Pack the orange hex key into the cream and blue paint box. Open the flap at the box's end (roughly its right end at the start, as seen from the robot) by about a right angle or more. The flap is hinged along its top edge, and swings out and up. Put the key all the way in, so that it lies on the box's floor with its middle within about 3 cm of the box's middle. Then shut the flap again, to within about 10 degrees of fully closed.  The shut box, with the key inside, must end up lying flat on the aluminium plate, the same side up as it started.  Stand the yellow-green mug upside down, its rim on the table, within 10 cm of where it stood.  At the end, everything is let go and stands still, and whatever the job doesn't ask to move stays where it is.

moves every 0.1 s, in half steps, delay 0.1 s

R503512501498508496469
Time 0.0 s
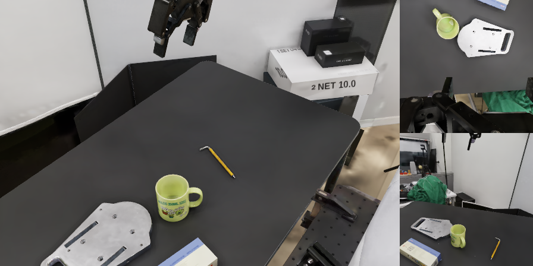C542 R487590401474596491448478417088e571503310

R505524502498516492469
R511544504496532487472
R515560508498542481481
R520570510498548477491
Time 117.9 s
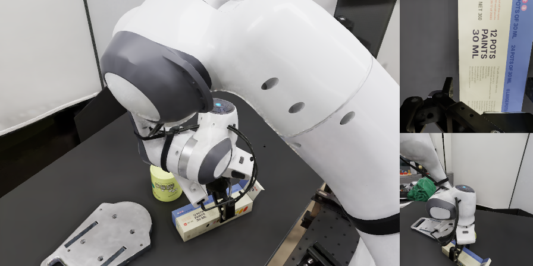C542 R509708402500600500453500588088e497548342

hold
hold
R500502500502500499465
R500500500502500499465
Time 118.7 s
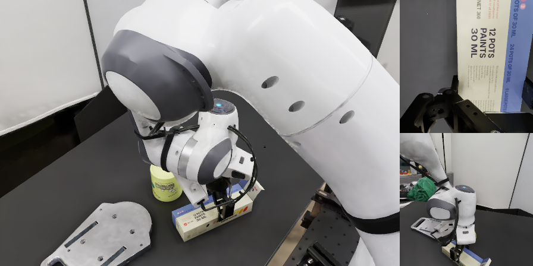C542 R509708402500600500453500588073e497548343

R499500498499500498480
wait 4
R499484498
R499468498
R492432497499494498490
R482396495499488498490
R466362485498480501490
R453344467496474502490
R436354451493472503490
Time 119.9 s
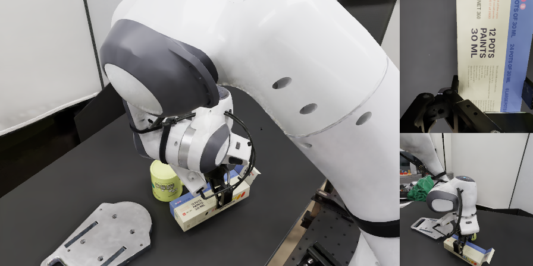C542 R507700406502600503447498585072e498543339

R427370440490470503490
R420408434489472501490
R420440439488476499490
R429464445490480498490
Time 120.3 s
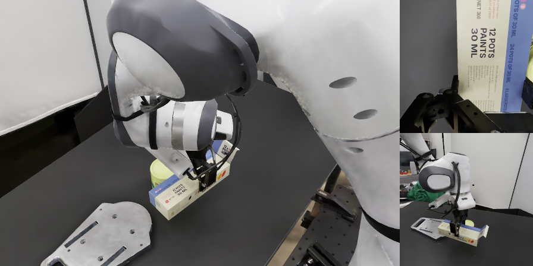C542 R493681404499600504431496572072e504530327

R431480453491480495490
R426486462494480496490
R417488467494480496490
R412492469493480495490
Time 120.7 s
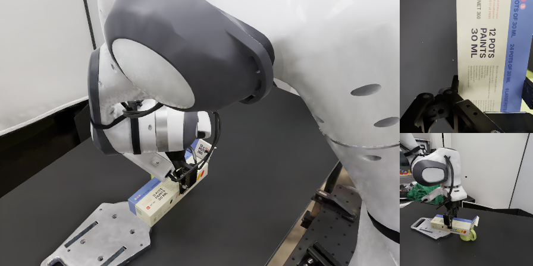C542 R480678399498600503422496562072e504528322

R409498468493480495490
R411502472495480494490
R414506473496480491490
R414506473496480491490
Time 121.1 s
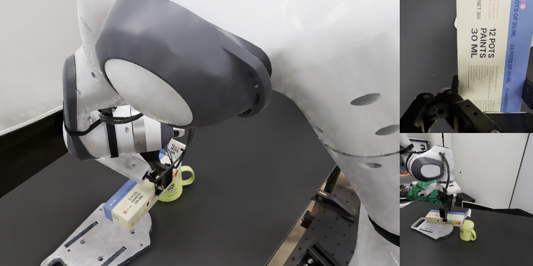C542 R465677396496600502414496552072e502530320

R415506475497480490490
R417520476497478490490
R423536477497478490490e465546501
R438540481497480490490e468546507
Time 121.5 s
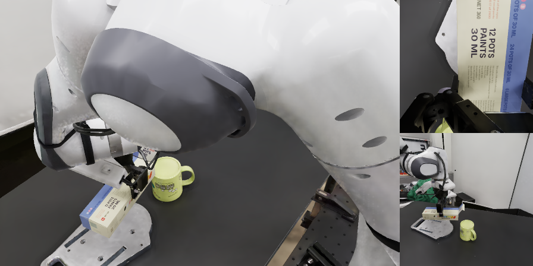C542 R451678392496600502408496540072e498534318

R451560486497480490490
R461570492496480491490
R466574499497478493490
R477560502499482494490
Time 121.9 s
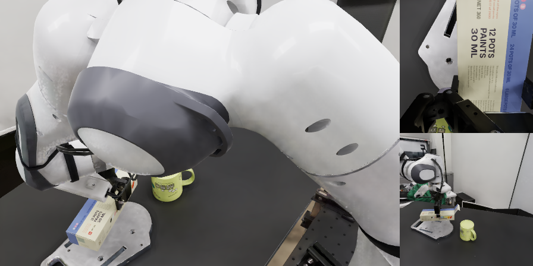C542 R442686389497600501405497530072e494541319

R483554506499486494490
R487544504500488496490
R487540502500490496490
R489534501501492497490
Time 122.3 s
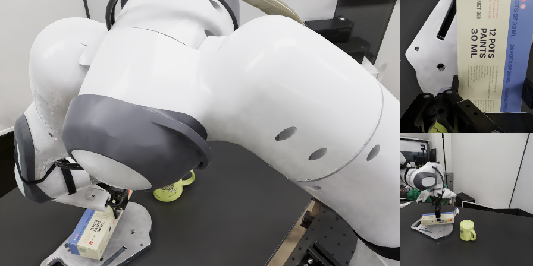C542 R440694389499600500403499524072e490548322

R489528501501494497490
R492524502
R494516501
R496514502
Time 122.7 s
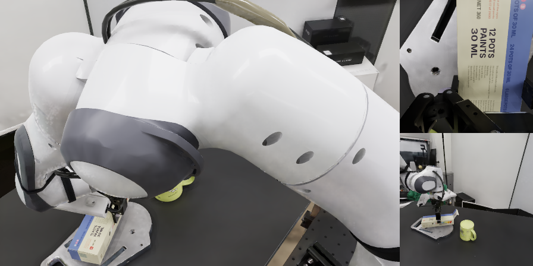C542 R439699389499600501402499521072e488552323

R496514502
R498516501
R497512499
R497510499
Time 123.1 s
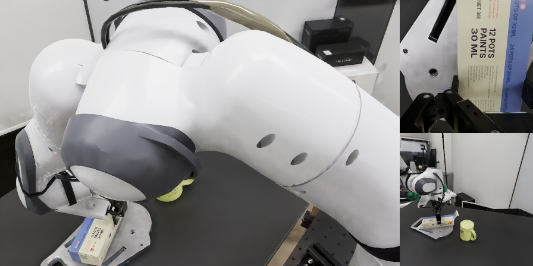C542 R438702389500600501402499521072e488554323

R497506499
hold
hold
hold
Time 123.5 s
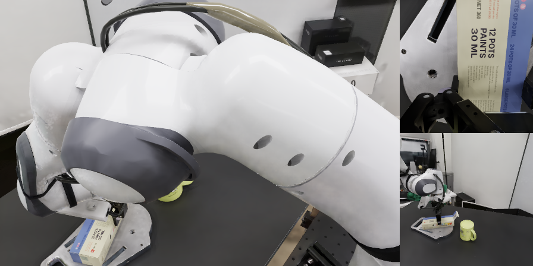C542 R438703390500600501402499521072e487555324

hold
hold
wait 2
R501498497497498499516
R501498497497498499516
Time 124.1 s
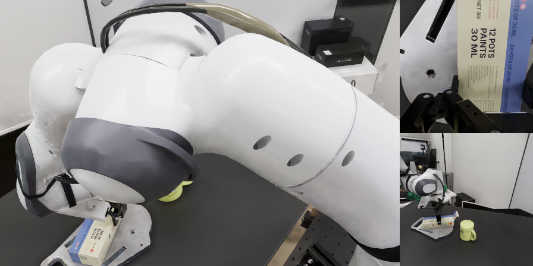C542 R438703390500600501402499521072e487555324

R501498497499498498516
R503500496499498498508
R504500498
R505500497
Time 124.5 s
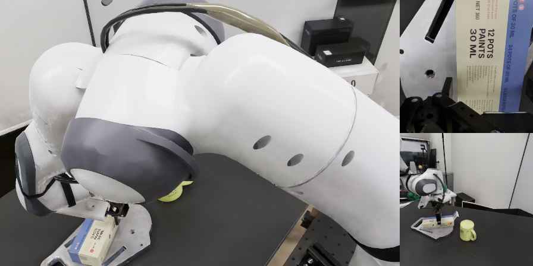C542 R438703390499600501402499520088e487555324

R504500498
hold
hold
hold
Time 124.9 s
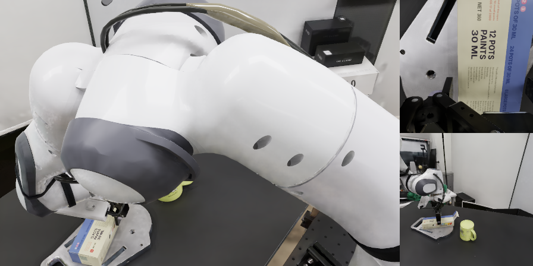C542 R438703389500600500402500520087e487555324

hold
R503488501
R503476501
R503456501
R502438499
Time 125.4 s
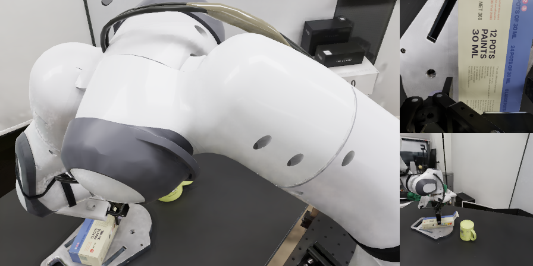C542 R438703389500600501402500519087e487555324

R504422498
R506416495
R517426516489504501460
R526440541483506502460
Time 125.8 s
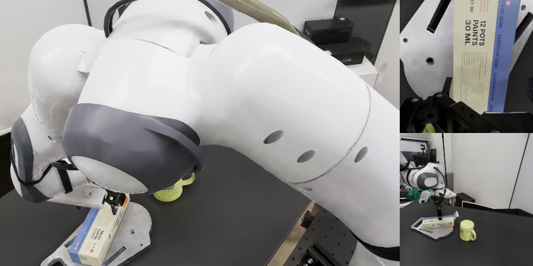C542 R436694392500600500402500518086e489550324

R530456548481506502460
R526466567478504504460
R519472571478502506469
R510476566478500506478
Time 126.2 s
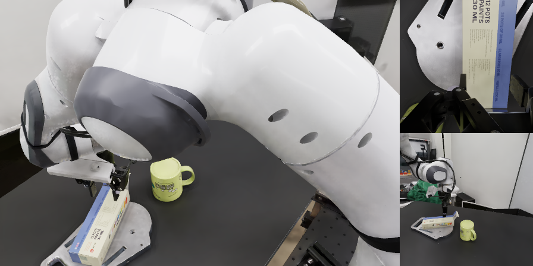C542 R441688399499600491402501520052e493547330

R500484551483498506487
R494492538487498504500
R491500531488498503500
R491504527490498503500
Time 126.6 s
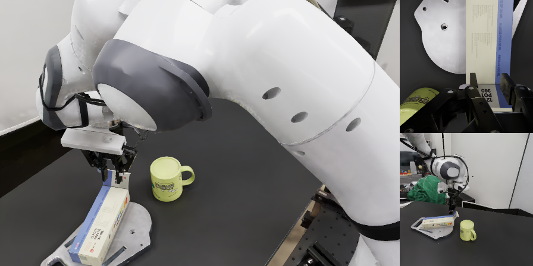C542 R444684408497598483402500521034e496547338

R490506525492498502500
R492506524495498503500
R491504518495500503500
R491504518
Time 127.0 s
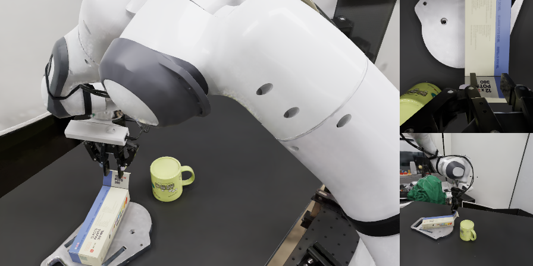C542 R444684412496598478402500520034e496549343

R490502516495500503500
R491502518494498501500
R491504513
R489506510
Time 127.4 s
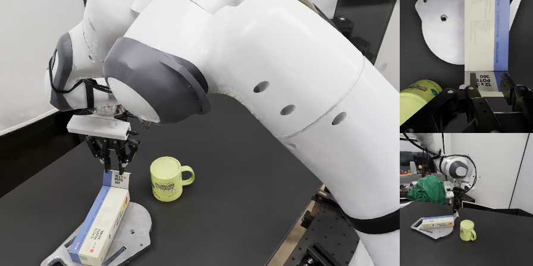C542 R445683414495597476402501521034e497551345

R489508505
R489508501
R488506499
R491506500
